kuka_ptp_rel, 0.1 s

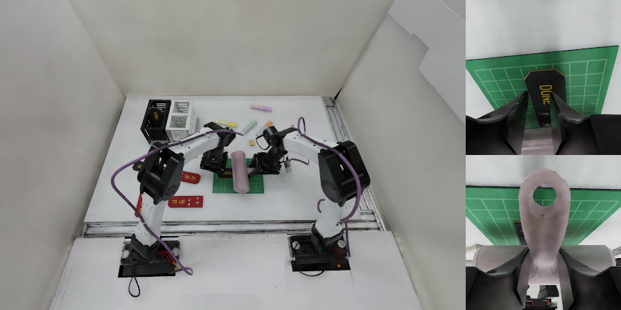R joints 22 107 70 -48 -19 112, 298 -88 50, -5 33 -94, -100 -4 4, 29. L joints -39 124 96 -69 -5 -116, 309 46 35, -3 14 -99, 98 -20 -6, 25. Camera -110 19 852, 52 -3 -85, -4 -100 0

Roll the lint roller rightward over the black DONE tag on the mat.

R: PTP_REL {A1 0.62, A2 0.48, A3 0.24, A4 0.37, A5 0.09, A6 0.59}
R: GRIP(0.0)
L: PTP_REL {A1 -0.10, A2 0.04, A3 -0.32, A4 0.42, A5 -0.21, A6 -0.11}
L: GRIP(23.8)
